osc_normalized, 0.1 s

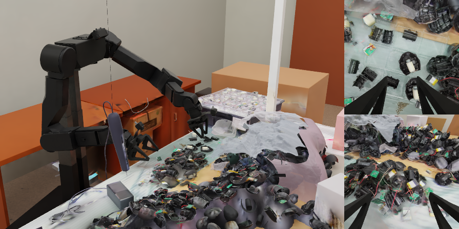R 440 -229 85, 94 -1 -35, 0 -100 3, 99. L 583 60 79, 41 -2 -91, -6 -100 0, 51. Camera 1032 -1606 804, -32 88 -34, 94 34 0

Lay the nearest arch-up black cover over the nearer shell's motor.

[0.000, 0.000, 0.000, 0.000, 0.000, 0.000, -0.99, -0.034, 0.036, 0.005, 0.004, 0.003, -0.116, -0.03]
